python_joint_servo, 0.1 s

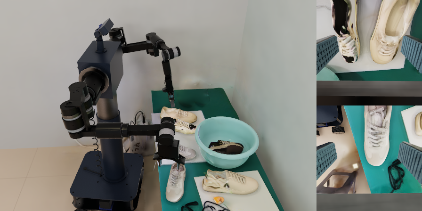R joints 6 14 -75 105 95 -83, 441 -514 199, 3 25 -97, 99 -11 0, 82. L joints -10 83 -72 91 -91 -70, 423 73 179, 17 2 -99, -9 100 0, 84. Camera 491 -1561 1277, -8 82 -56, 99 10 0
right.servo_j([0.107, 0.251, -1.310, 1.827, 1.651, -1.450])
right.gripper.move(0.082)
left.servo_j([-0.168, 1.447, -1.259, 1.582, -1.586, -1.223])
left.gripper.move(0.084)

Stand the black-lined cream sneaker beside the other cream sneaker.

right.gripper.move(0.084)
left.servo_j([-0.215, 1.325, -1.368, 1.542, -1.608, -1.222])
